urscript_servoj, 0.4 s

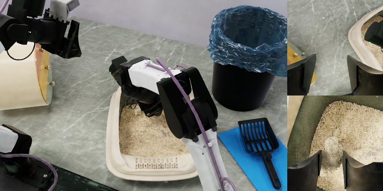R joints 54 129 102 -59 42 101, 339 8 50, 56 -37 -74, -70 -69 -19, 39. L joints -9 57 67 -47 5 4, 274 248 276, 78 -21 -59, -25 -97 1, 60. Camera -368 -250 903, 63 27 -73, 38 -92 -2
servoj([0.9417, 2.2546, 1.7798, -1.0321, 0.7358, 1.7672]) # right
rq_move(138) # right
servoj([-0.1526, 0.9968, 1.1694, -0.8178, 0.0817, 0.0641]) # left
rq_move(79) # left

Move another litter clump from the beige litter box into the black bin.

servoj([0.9282, 1.9255, 1.8640, -1.2989, 0.8147, 1.5304]) # right
rq_move(255) # right
